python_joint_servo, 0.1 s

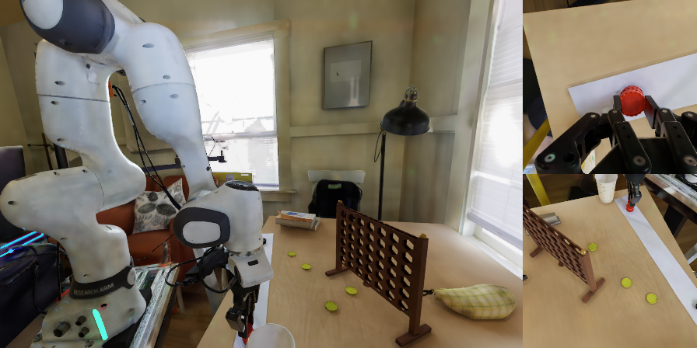R joints -35 8 15 -164 -15 170 27, 323 -93 46, -4 0 -100, 51 86 -2, 31. Camera 309 -522 492, 16 97 -19, 98 -17 -5
arm.servo_j([-0.607, 0.138, 0.259, -2.862, -0.269, 2.961, 0.464])
arm.gripper.move(0.031)

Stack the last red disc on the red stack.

arm.servo_j([-0.549, 0.184, 0.180, -2.860, -0.358, 3.039, 0.522])
arm.gripper.move(0.000)
